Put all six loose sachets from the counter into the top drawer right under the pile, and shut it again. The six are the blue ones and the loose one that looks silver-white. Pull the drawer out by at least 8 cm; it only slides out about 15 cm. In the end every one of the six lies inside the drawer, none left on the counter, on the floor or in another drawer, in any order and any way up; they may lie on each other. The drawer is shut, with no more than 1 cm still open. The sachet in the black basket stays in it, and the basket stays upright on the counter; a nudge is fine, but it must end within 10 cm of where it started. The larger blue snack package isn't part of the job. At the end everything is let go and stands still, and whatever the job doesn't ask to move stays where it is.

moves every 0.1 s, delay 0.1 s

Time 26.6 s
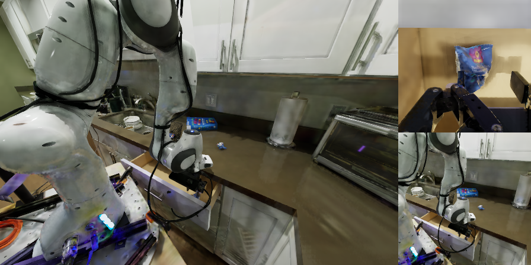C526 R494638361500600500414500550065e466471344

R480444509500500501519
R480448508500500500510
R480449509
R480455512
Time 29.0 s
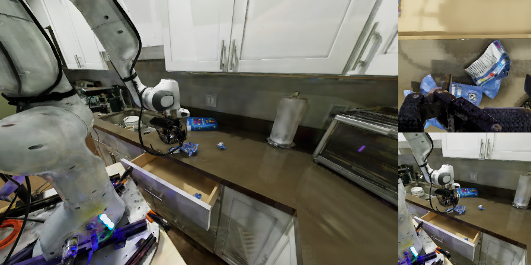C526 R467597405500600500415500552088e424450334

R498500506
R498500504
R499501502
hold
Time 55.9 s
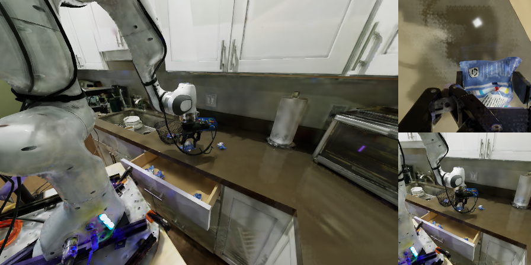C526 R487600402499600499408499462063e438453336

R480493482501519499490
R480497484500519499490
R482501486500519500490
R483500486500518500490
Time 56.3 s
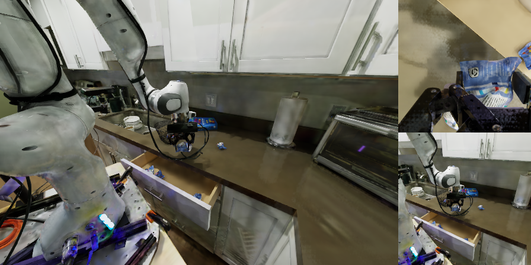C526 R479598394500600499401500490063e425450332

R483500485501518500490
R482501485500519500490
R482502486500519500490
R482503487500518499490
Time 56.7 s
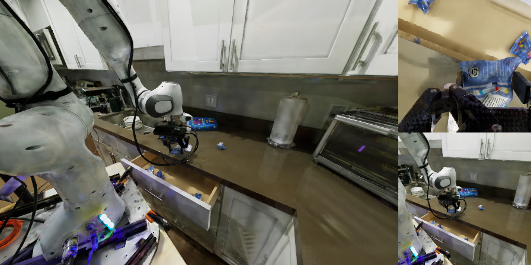C526 R472599387499600500402499518063e418449329

R482507487500517499490
R481512488500517499490
R482520493501514500490
R483526496501511500490
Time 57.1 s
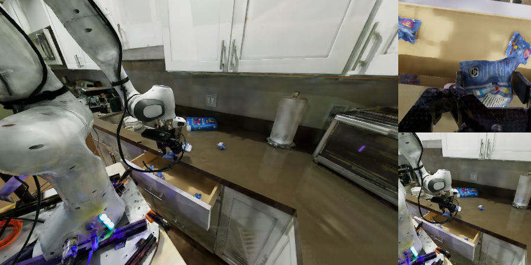C526 R464603382500600500410500543063e415449329

R486532501500506500490
R490534504500502500490
R492535507
R492538507e569525529
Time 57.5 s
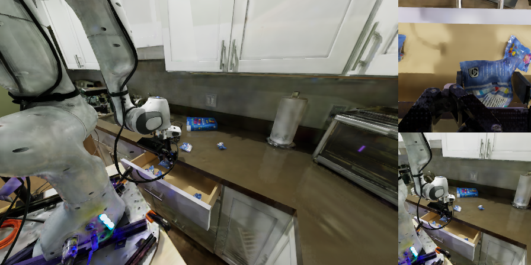C526 R459614381500600500413500550063e429451336

R487546507e560533548
R485555503e547542569
R488560499e524551589
R491558496e489557605
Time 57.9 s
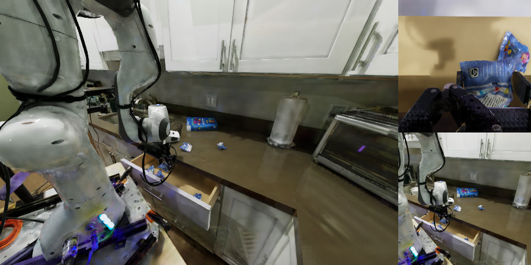C526 R455624386499600502414498551063e443458345

R495545494498499498490e470549592
R500538494498499498490e457548582
R504531497499499497490e459543565
R504525500e470536545
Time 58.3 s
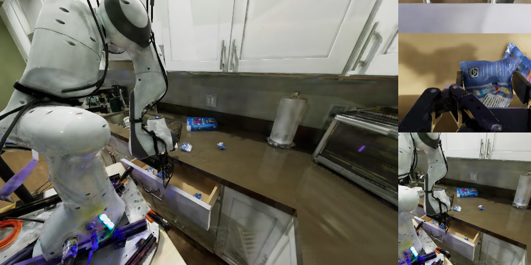C526 R452638385499600500414499551063e440471369

R501517502
R501505501
R503504501
R501507501
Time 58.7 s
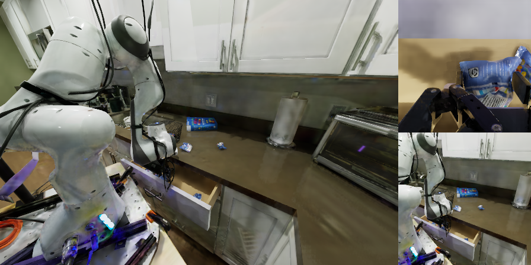C526 R453644385500600500414500551063e433480380

R500510501
R500509502
R500508502e504506504
R500506501e506504501
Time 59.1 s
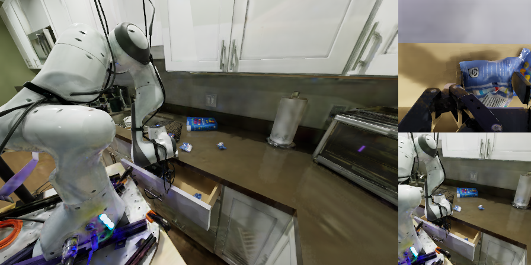C526 R452647385500600500414500550063e432484383

R500506499
R500503500
R500502502
hold
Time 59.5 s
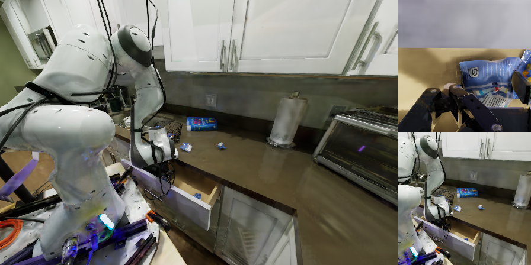C526 R453648385500600500414500550063e433485383

hold
hold
R502491500500500500526
R504480498500500500526
R512461493500500501526
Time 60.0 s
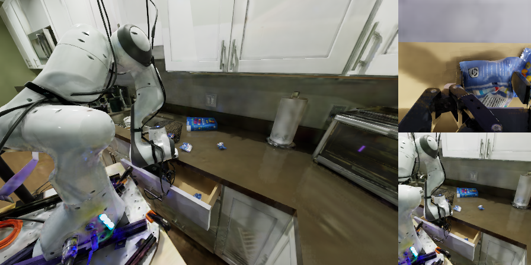C526 R453647385500600500414500550067e435482380

R518450487499500501518e547439416
R525445485500500500509
R522444483e513446392
R522440484e469451407
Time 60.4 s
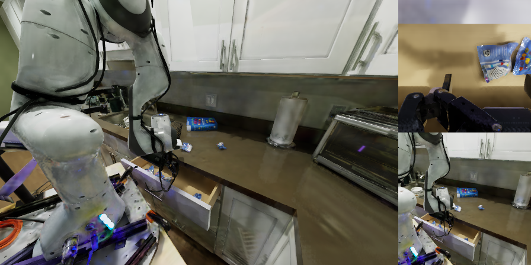C526 R459630382499600501414499551088e446463355

R531430480e413453429
R536428473497497499500e390460443
R535427471497495500500e381469452
R525440471497496501500e397478464
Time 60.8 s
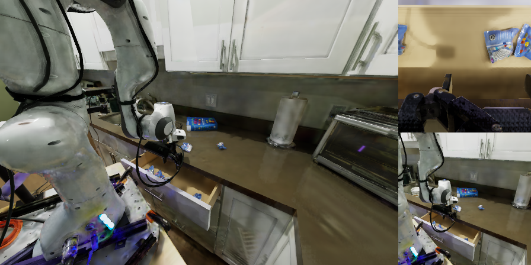C526 R466617383501600502414500551088e438454338

R526447476499492502500e415486473
R525455487500488503500e437493483
R530467502500485503500e472498494
R532482513500484502500
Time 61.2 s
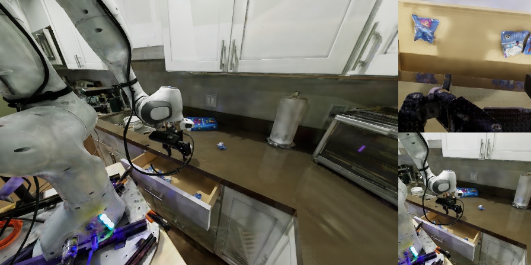C526 R477600379501600500408501540088e419449330

R530499518500485501500
R529502517500485500500
R530499519500484500500
R530499519499484500500
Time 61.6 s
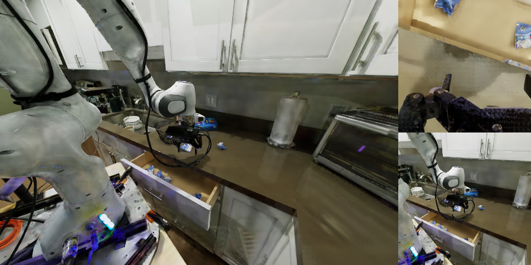C526 R489598386500600500402500518088e427450331

R530501518499484500500
R530501519500485500500
R529500519500485500500
R530499518499484500500
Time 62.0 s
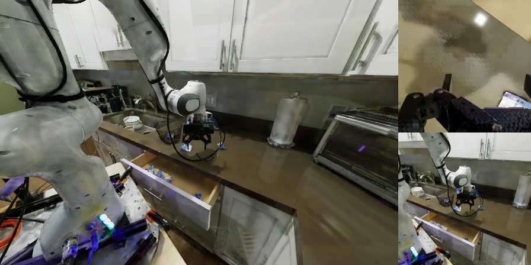C526 R501598394500600501400500494088e441453332

R530500518499484500500
R530500518499484500500
R530500518499484500500
R530500519499485500500
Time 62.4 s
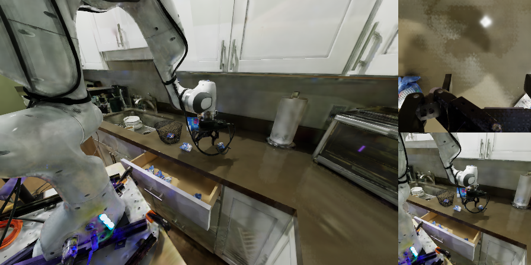C526 R513598402500600500405500470088e452457334

R530500519500485500500
R530501518500484500500
R528500517499485500500
R524500515499488500500
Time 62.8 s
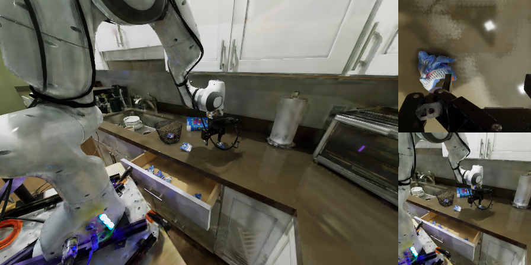C526 R525598410500600501414500449088e462463335

R518499511499491500500
R515500508499492500500
R513500506499493500500
R512500506500495500500e504506507
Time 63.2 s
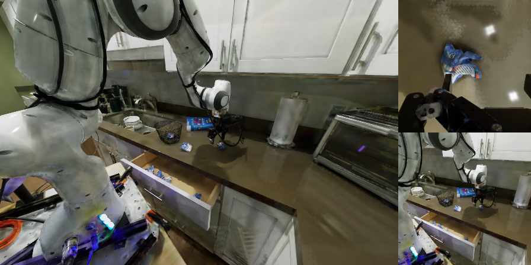C526 R531598415499600500422500438088e467468337

R510500504500496500500e502504506
R505499503
R505499503499498500500
R507500502499497500500
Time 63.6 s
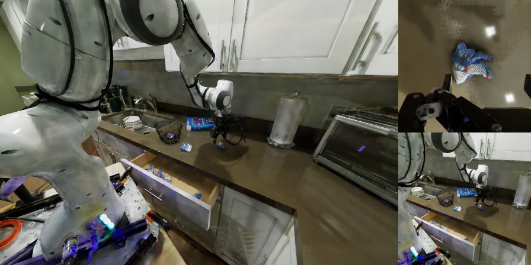C526 R534598417499600500425500434088e469470339

R508500503500496499500
R506500502
R504500501500498499500
R504499501
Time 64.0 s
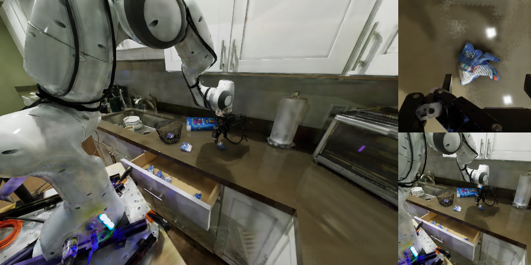C526 R536598418500600500428500431088e470471339

R503500500
R502500499
hold
hold
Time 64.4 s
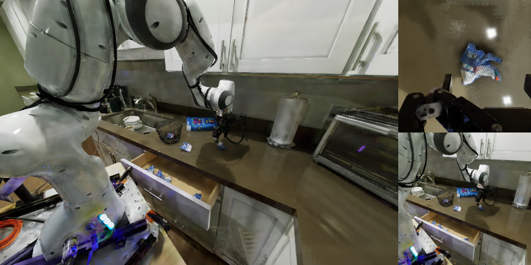C526 R537598419500600500429500430088e471471340

hold
hold
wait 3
R501510500499497500494
R501519501500494500494
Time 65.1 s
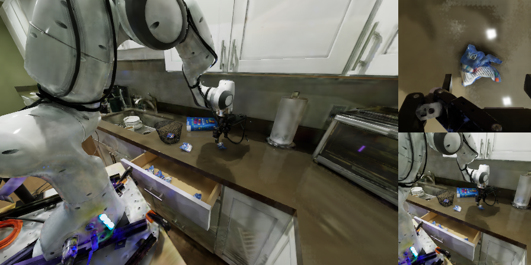C526 R537598418500600500429500429087e471472340

R501518502500495501495
R502513501
R501508500500499500500
R500511501
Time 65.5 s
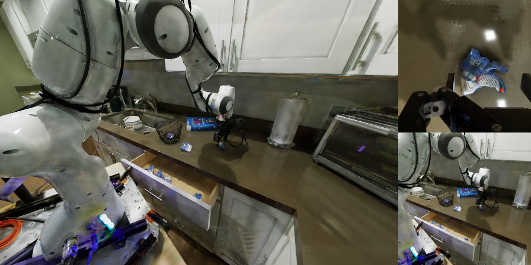C526 R538605418499600499433499426082e474475341

R501511501501499499500
R501505500
R500503501
R499505501
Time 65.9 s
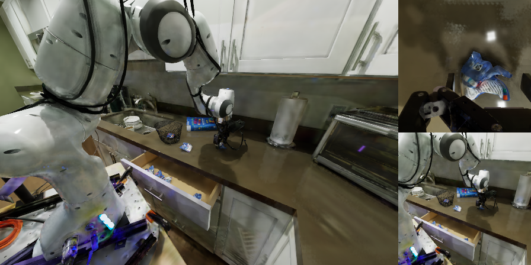C526 R538608419500600500434500425082e475477341

R500508500
R500507500
R501504501
R500502501
